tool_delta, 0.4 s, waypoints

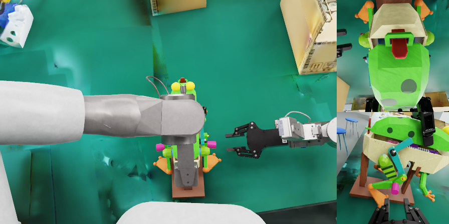R 105 916 407, -97 25 2, -4 -23 97, 27. L -11 808 441, -1 86 51, -100 0 -2, 60. Camera 1010, -5 88 48, 100 6 0

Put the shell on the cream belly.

R500500500500500500499 L506501510500500500488
